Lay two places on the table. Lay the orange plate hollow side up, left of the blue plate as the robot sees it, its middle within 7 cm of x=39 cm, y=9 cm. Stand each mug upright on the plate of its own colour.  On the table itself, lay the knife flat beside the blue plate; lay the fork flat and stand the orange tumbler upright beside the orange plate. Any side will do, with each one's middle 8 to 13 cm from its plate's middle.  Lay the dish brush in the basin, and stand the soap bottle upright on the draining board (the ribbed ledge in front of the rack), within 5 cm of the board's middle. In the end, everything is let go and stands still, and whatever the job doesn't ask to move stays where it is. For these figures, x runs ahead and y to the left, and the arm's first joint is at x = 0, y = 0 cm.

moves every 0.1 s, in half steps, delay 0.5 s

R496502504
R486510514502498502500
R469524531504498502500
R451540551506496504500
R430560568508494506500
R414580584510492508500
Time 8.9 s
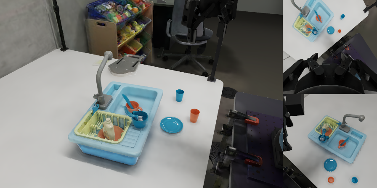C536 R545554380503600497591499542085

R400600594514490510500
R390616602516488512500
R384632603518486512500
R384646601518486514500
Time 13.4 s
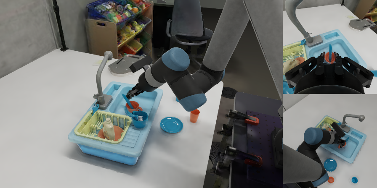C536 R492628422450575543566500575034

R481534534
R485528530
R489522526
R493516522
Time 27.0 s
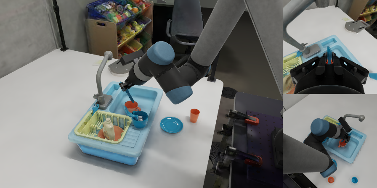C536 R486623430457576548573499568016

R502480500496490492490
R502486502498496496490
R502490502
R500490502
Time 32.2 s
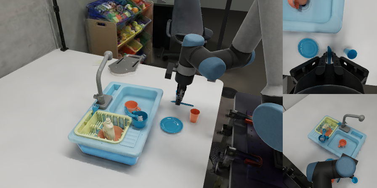C536 R544648436492600505523497597016

R492532494
R492524494
R492516494
R492512494500498500516
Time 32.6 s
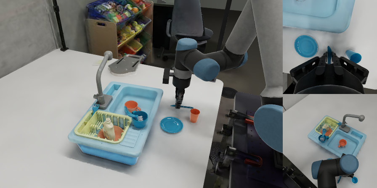C536 R544653436499600501516500599016

R492508494500498498516
R492506494500498498516
R492506494500498498516
R492504494500498500513
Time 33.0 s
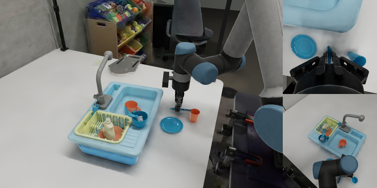C536 R544657436500600500515500599016

R494504494
R496490496
R496478498
R498472500
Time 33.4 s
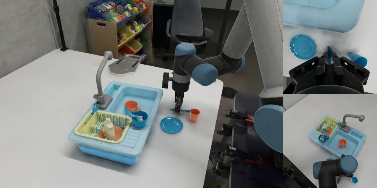C536 R544658436500600500514500599026

R500462500
R500458500
R502454500500500500519
R502450500500500500519
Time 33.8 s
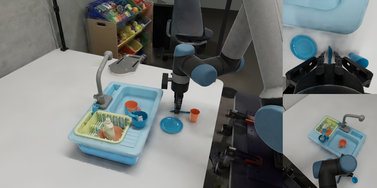C536 R544659435500600500514500599032

R502448500500500500519
R502446500500500500519
R502446500500500500508
R502446498
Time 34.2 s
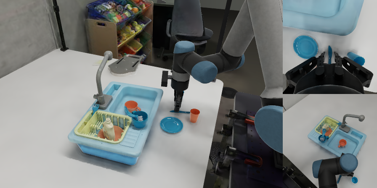C536 R543655435500600500514500599032

R502446498
R502454500
R502466500
R502478500
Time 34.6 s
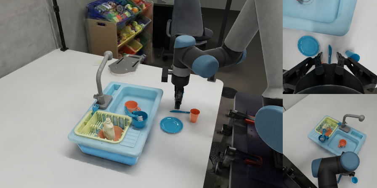C536 R543649435500600500513500599051

R502486500
R502490502
R502494502
R502496502
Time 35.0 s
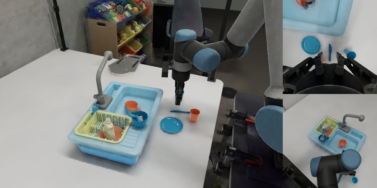C536 R543644435500600500513500599050

hold
hold
hold
hold
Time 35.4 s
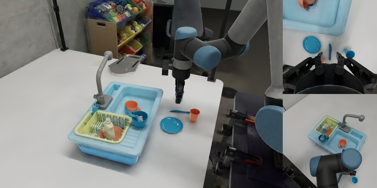C536 R543642435500600500513500599050

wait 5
R478488488502500504500
R417448446508500516500
R341392382513500534500
R347396386511498534500
R302354323511496548500
R349384355507496538500
R331356300503492548500
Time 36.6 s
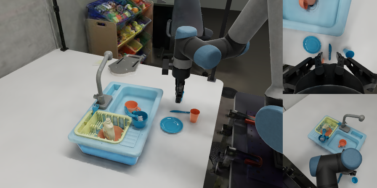C536 R543641435500600500513500599050

R376388339501492536500
R374376307497490542500
R400390324495490536500
R427416360495492528500
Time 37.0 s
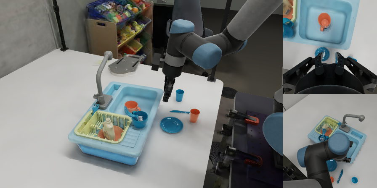C536 R525629422486599505514497599050

R454444403498494518500
R473466441498496510500
R485482466500498506500
R491490478
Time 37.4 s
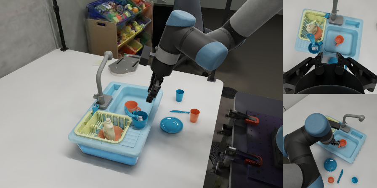C536 R508614402469595506512498599050

R492492484
R494494488
R496496492
hold
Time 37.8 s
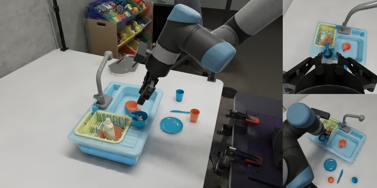C536 R502607390461592504510501599050

hold
hold
R502502504
R502502504
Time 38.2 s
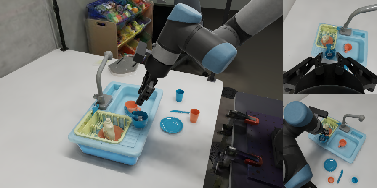C536 R501606388460591503510501599050

R502502504
R502502504
R502502504
R502502504
R502502504
R496508504500498512500
R488514504501496524500
R482520504503496534500
R476522501505494542500
R474524501505494546500
R474524501505494548500
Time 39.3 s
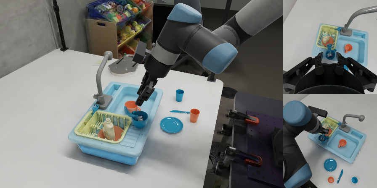C536 R501606387459591503509501600050

R474526501503494538500
R472530501503496526500
R472532501502498514500
R470534503502500508500
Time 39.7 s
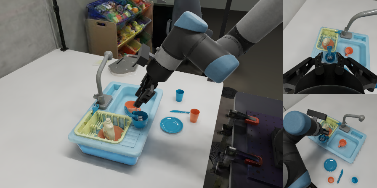C536 R498608387448586503507501600050

R468536503
R464536501
R466532497
R472526495
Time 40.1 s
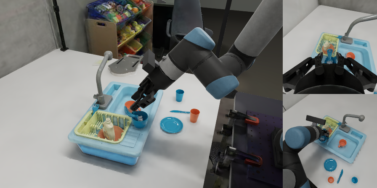C536 R495611387435576503505500600050

R476518493
R482512494
R486508494
R488506494500498500460
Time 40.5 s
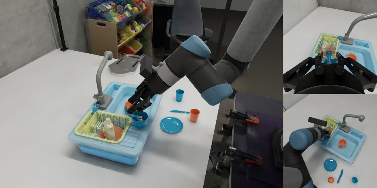C536 R492616388433574504505500600050

R490502492500498500460
R492502492500498500460
R494500492
R494500492500498500461
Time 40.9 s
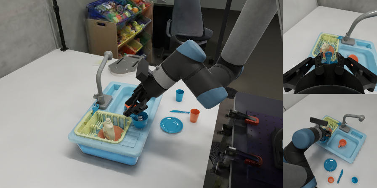C536 R489618389433574504506500600050

R494500492500498500474
R496500494500498500475
R498500496500500500475
R500488498
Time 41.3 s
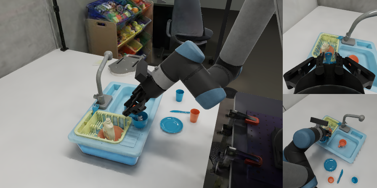C536 R489619389433574504505500600033

R500476500
R502464502
R502454502
R502452502
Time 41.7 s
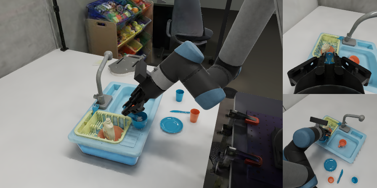C536 R488619388433574503505500600025

R502450502
R500448502
R500446504
R500446504
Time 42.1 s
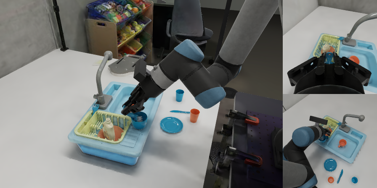C536 R488618387433575503505500600025

R500446504
R502446504
R502446504
R502454504
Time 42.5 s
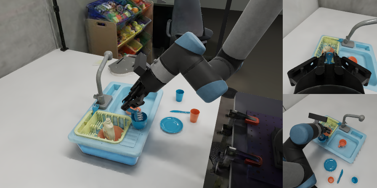C536 R488612387434575503505500600025

R500466504
R500476504
R500484504
R500490504
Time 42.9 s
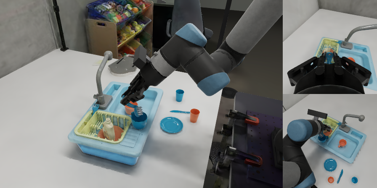C536 R488606387434575503505500600025

R502492504
R502494504
R502494504
R502496504
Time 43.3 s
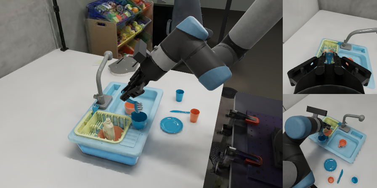C536 R488602387434575503505500600025

hold
hold
hold
hold
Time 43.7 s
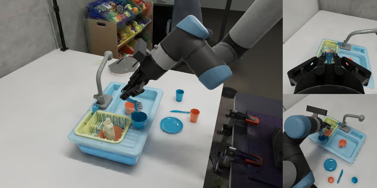C536 R488601387433575503505500600025

R502502502
hold
hold
hold
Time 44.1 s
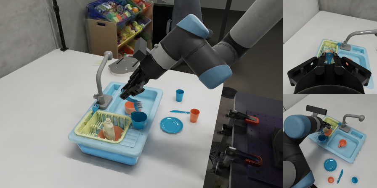C536 R488601387433574503505500600025

R496508516500500496490
R487528558500498488490
R477554614503496476490
R472584675505494464490
R475608723503490454490
R482592686503492462490
R494600696501488458490
R506600692497486458490
R514598684495486460490
R517582652495488466490
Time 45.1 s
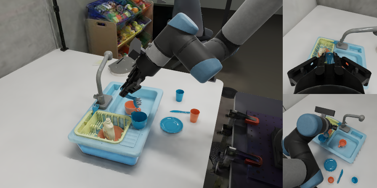C536 R486606399440580503504498600025

R514558606497490476490
R511536562498494486490
R505520532498496492490
R502512516
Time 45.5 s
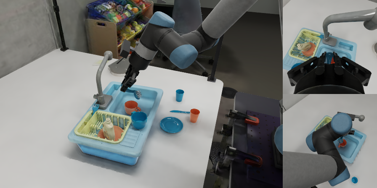C536 R485618423455589502499498600025

R500506508
R500504504
hold
hold
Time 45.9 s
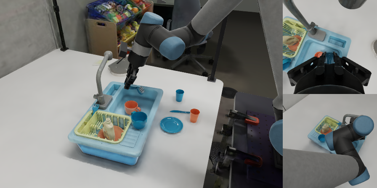C536 R486626438465594498494500600025

hold
hold
hold
R498512500
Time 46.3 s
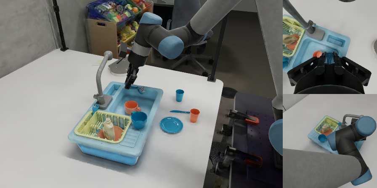C536 R487627439466594498494500600025

R498524500
R498534500
R498542500
R500542500
R500544500
R500546498
R500548498
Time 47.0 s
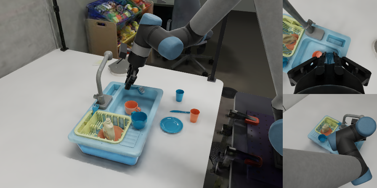C536 R487628439466594498494500600025

R500544498
R502536498
R502528498
R502518498
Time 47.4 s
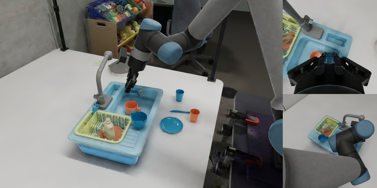C536 R486633440466594498494500600025

R502514498
R502510496500500500514
R502508496500500500511
R500506496500500500511
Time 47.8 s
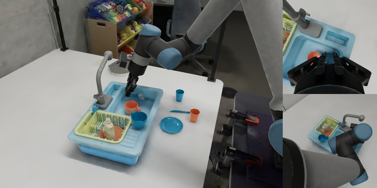C536 R486638440466594498494500600025

R500504498500500500511
R500502498500500500509
hold
R500488498
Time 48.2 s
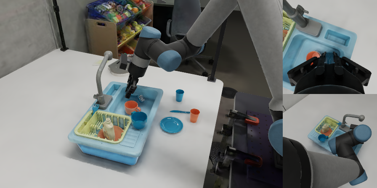C536 R486640440466594498494500600025

R500476498
R500464498
R500454498
R500458500
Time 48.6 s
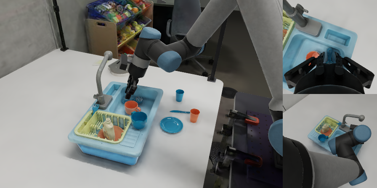C536 R486640440466594498494500600036

R498454500
R498452500
R498448500500500502540
R498446502500500502540
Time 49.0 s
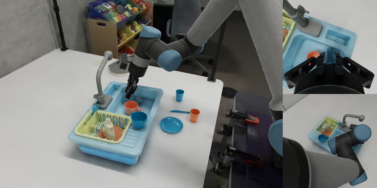C536 R487639440466594498494500600036

R498442502500500502540
R498442502502500502540
R498444504502500500530
R498456504502500500516
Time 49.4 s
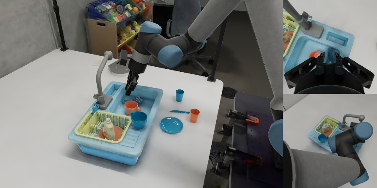C536 R487634439467594497494500600036

R498466504
R496476504
R496482504
R496486504
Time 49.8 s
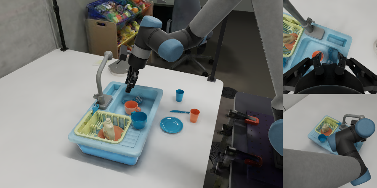C536 R487630439466594497494501600060

R496488502
R496490502
R496492502
R498494500
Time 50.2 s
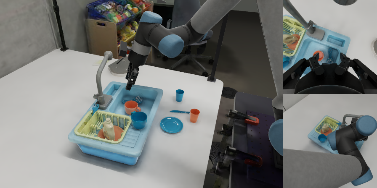C536 R487626439467594497494501600076

hold
hold
hold
R500504498
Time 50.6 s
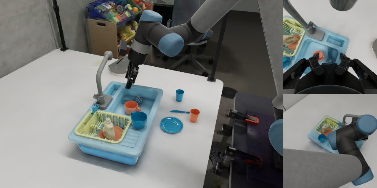C536 R487625439466594498494500600076

R500504498
R500504498
R500504498
R500504498
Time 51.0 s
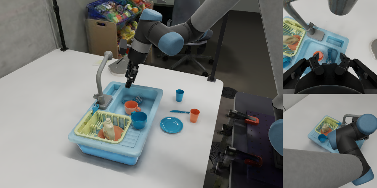C536 R487624440466594498494500600076

hold
R500504490498502500500
R501502468496506496500
R503500436492514490500
R506494400488524482500
R513490364487532474500
R524486336487540468500
R534482317489546464500
R546480309491550464500
R556480311495550464500
R562480323499548466500
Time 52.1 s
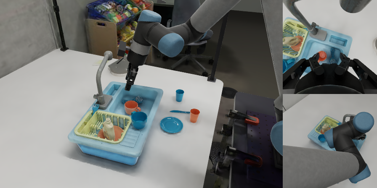C536 R487624434470595497499503600076

R564480343503544468500
R557482369505536474500
R546486403504528480500
R531490437504518488500
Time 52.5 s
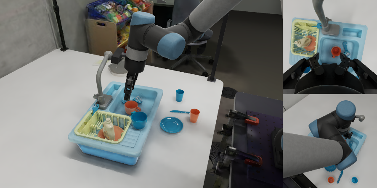C536 R491623413483598496519507598076

R519492462502510492500
R509494478
R504496488
R502496492
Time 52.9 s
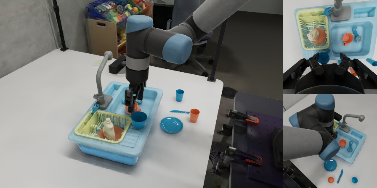C536 R498621394496600498537503593076

R500496494
R500496496
hold
hold
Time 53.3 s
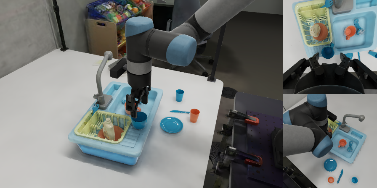C536 R501620389500600500543500590076

hold
hold
hold
R498512498
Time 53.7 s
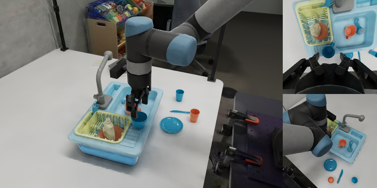C536 R501620388500600500543500590076

R496524494
R496532492
R496540492
R498544494
R498544496
R500544498
R500540498
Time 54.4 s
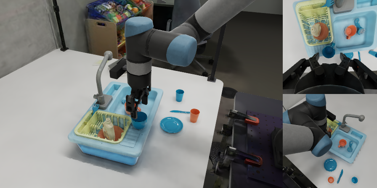C536 R501620388500600500543500590076

R500536500
R500530500
R500524500
R500520500500500500460
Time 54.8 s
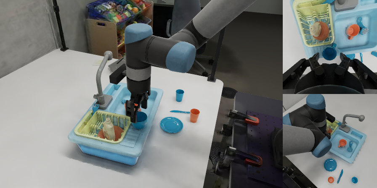C536 R500625387500600500543500590076

R500518500500500500460
R500514500500500500460
R502510500
R502508498500500500460
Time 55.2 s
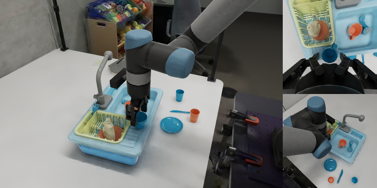C536 R500628387500600500543500590076

R502506498500500500460
R500506500500500500460
R500504500500500500460
R500492500
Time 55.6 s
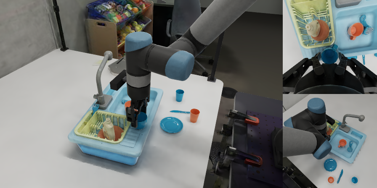C536 R500630387500600500543500590060

R500480500
R502468498
R500456500
R498458500
